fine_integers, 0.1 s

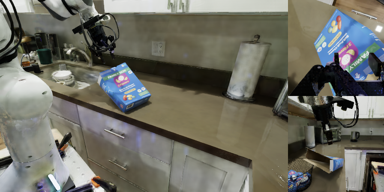R 416 204 231, 8 -48 -87, -55 71 -44, 54. Camera -25 -490 427, 63 63 -45, 71 -70 1
41580,20386,23095,8847,-28396,7617,5436

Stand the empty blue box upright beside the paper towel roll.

43730,23162,22901,11529,-26244,8780,4822
